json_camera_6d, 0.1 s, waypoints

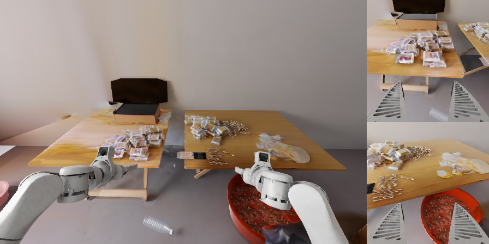R 322 240 712, 23 20 95, 96 14 -26, 119. L -293 217 717, -3 18 98, 100 -2 3, 119. Base. Camera 634, 0 -87 -50
{"right": {"position": [0.322, 0.240, 0.712], "rotation": [0.184, -0.970, 0.158, 0.956, 0.140, -0.258], "gripper": 0.119}, "left": {"position": [-0.293, 0.217, 0.717], "rotation": [-0.026, -0.983, 0.180, 0.999, -0.021, 0.034], "gripper": 0.119}, "base": [0.000, 0.000, 0.000]}

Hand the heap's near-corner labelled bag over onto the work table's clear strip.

{"right": {"position": [0.322, 0.240, 0.712], "rotation": [0.186, -0.969, 0.161, 0.956, 0.141, -0.257], "gripper": 0.119}, "left": {"position": [-0.294, 0.217, 0.718], "rotation": [-0.029, -0.983, 0.181, 0.999, -0.023, 0.034], "gripper": 0.119}, "base": [0.005, 0.000, 0.000]}
